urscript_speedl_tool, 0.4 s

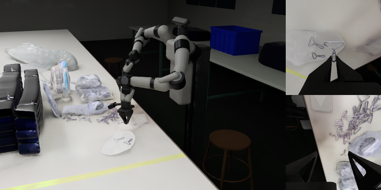R -115 678 1970, 0 100 1, -95 0 -31, 89. L -96 744 1581, 1 100 2, 37 -3 93, 13. Camera 830, 0 34 94, 100 0 0

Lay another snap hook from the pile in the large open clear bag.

speedl(in_tool([0.000, 0.000, 0.000, 0.00, 0.00, 0.00]), a=5) # right
rq_move(3) # right
speedl(in_tool([-0.004, -0.008, -0.002, 0.01, -0.01, -0.11]), a=5) # left
rq_move(255) # left
